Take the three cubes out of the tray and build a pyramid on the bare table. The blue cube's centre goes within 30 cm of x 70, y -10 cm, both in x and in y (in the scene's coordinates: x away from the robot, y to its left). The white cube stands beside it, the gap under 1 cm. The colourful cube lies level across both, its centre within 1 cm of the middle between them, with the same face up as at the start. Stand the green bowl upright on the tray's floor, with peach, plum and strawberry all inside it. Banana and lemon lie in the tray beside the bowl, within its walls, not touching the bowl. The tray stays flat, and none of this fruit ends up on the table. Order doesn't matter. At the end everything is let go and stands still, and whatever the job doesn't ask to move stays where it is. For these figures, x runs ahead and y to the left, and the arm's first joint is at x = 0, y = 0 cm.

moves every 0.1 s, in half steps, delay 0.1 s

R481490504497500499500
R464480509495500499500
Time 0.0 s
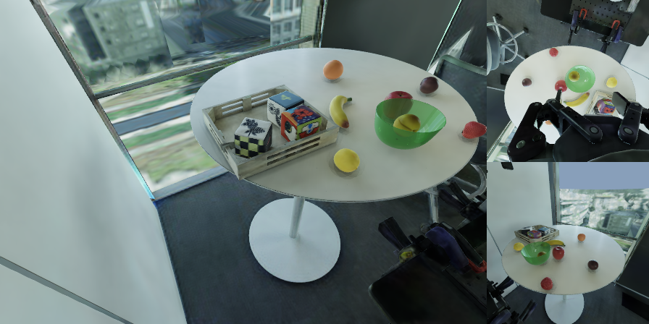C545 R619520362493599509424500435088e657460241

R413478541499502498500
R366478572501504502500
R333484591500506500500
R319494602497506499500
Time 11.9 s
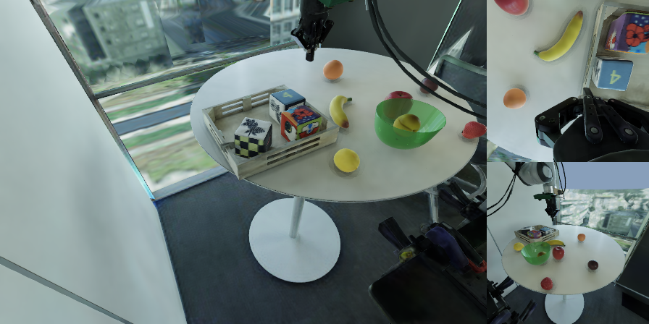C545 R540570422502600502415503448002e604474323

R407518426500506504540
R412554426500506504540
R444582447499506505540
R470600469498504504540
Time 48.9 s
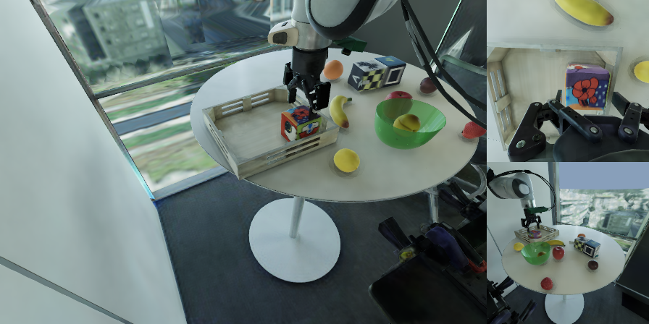C545 R531592384499600501544502410088e607466314

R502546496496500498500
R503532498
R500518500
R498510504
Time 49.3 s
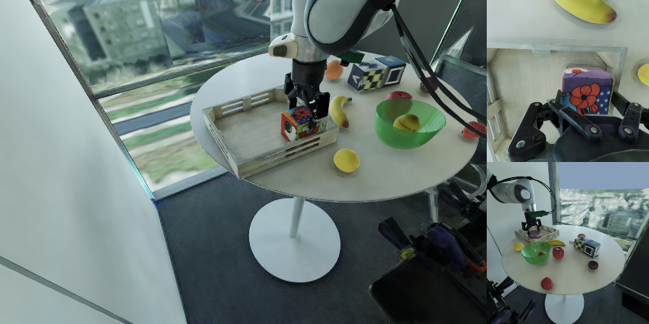C545 R532598383500600499544500410088e606467316

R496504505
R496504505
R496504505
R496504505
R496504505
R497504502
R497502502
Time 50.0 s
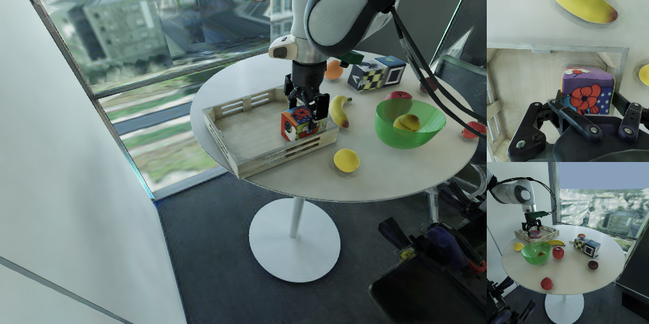C545 R532598384500600500544500410088e606468317

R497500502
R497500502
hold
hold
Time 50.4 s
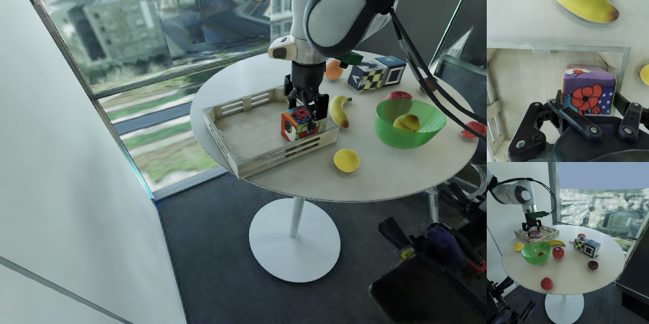C545 R532598384500600500544500410088e606468317

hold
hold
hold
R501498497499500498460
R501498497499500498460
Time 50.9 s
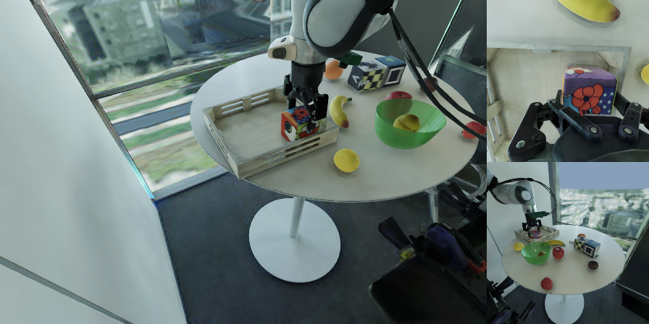C545 R532598384500600500544500410085e606468317

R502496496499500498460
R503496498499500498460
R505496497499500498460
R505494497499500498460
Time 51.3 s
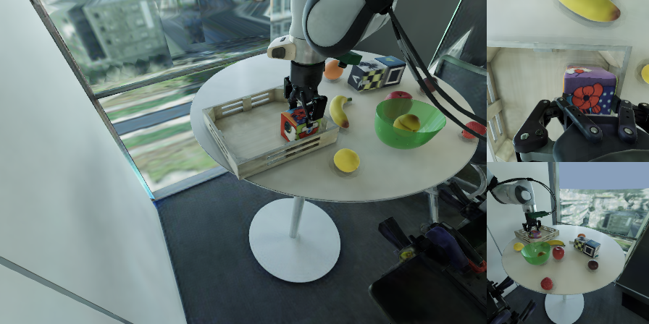C545 R531598384499600500544500410071e606468317

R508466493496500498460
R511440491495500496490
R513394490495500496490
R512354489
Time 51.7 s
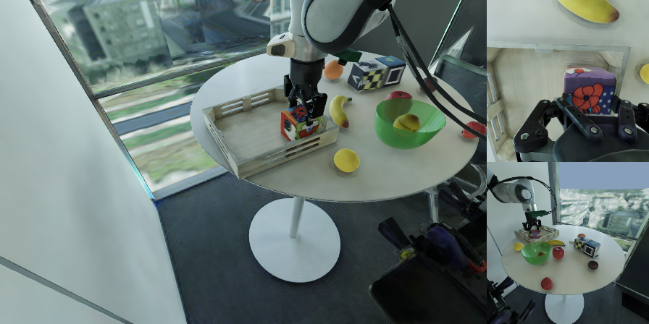C545 R531594385501600500544499410071e607467315

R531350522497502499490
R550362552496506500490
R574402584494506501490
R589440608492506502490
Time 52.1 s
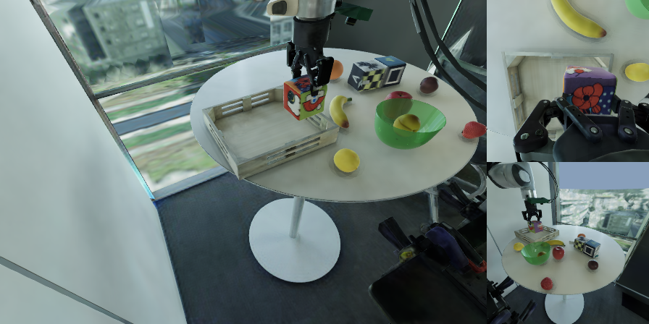C545 R536574392503600502541501409071e611463312

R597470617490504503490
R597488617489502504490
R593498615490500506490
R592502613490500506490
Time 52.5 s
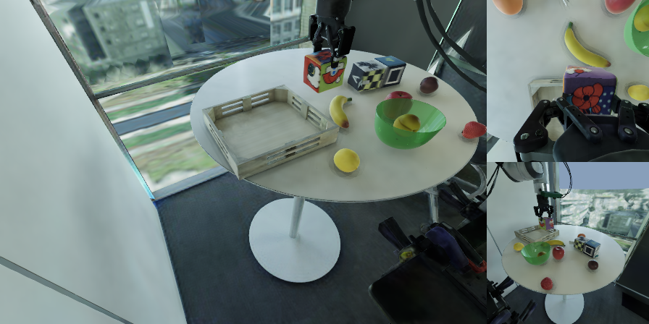C545 R552570412503600502536501407071e615464317

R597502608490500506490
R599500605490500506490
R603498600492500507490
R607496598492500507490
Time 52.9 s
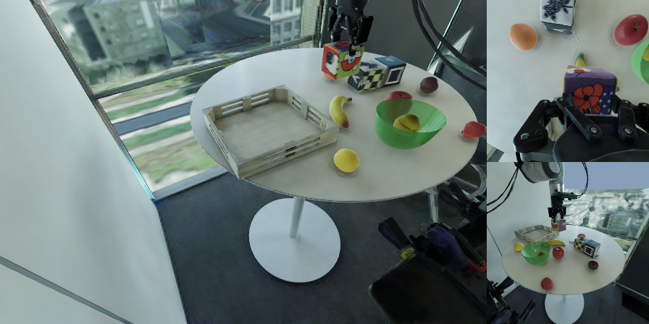C545 R570570429504600501533500406071e617469324

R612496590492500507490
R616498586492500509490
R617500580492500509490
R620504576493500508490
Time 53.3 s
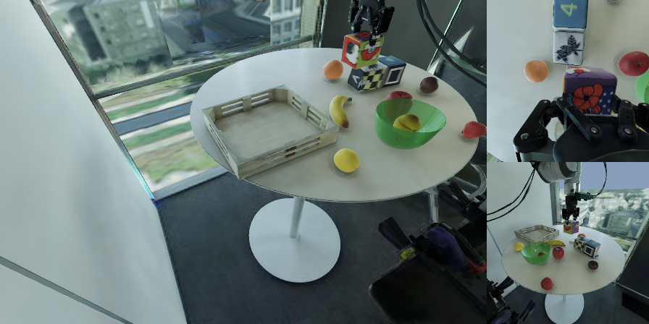C545 R589570443504600501529499404071e622474331

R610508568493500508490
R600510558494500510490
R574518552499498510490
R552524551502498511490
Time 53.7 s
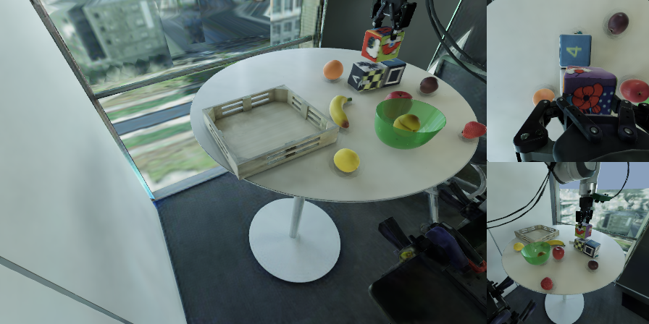C545 R608572452504600500526499403071e626479337

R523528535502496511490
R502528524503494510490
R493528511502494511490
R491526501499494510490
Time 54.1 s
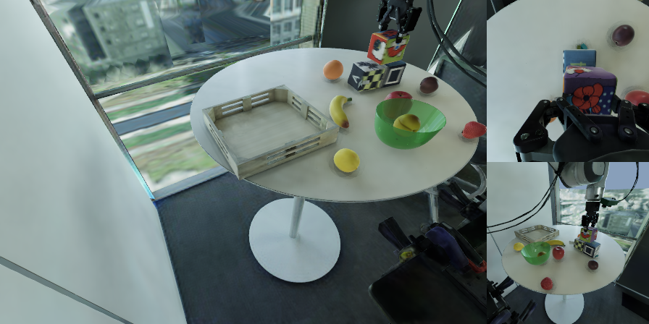C545 R612577456504600501525500403071e628482340

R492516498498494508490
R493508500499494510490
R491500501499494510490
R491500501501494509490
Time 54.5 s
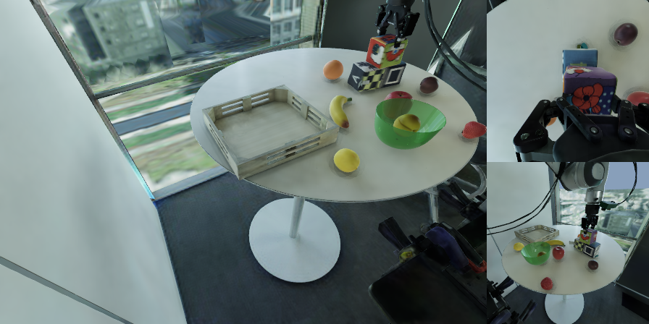C545 R612579455504600500525499403071e628483341

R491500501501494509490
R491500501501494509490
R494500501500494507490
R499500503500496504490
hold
